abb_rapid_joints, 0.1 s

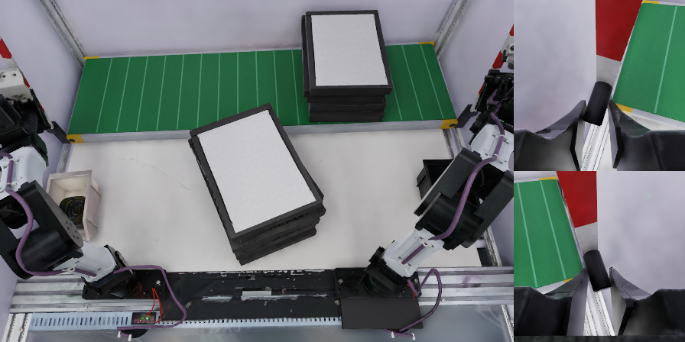R joints -41 95 66 10 -19 -16, 411 -596 216, 89 -33 -31, -30 -94 15, 23. L joints 34 83 54 9 9 13, 385 536 211, 87 37 -34, 34 -93 -15, 23. Camera -177 -51 953, 46 3 -89, 0 -100 -4
T_ROB_R: MoveAbsJ [-41.0,94.9,66.0,9.9,-18.9,-16.0], vmax, fine, tool0;
T_ROB_R: g_MoveTo 23.3;
T_ROB_L: MoveAbsJ [33.5,82.7,54.0,9.1,9.4,13.3], vmax, fine, tool0;
T_ROB_L: g_MoveTo 22.5;

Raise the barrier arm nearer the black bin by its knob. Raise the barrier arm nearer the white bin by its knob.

T_ROB_R: MoveAbsJ [-44.8,96.7,69.3,10.3,-17.4,-16.3], vmax, fine, tool0;
T_ROB_R: g_MoveTo 0.0;
T_ROB_L: MoveAbsJ [37.8,85.7,57.6,10.7,8.9,14.5], vmax, fine, tool0;
T_ROB_L: g_MoveTo 0.0;
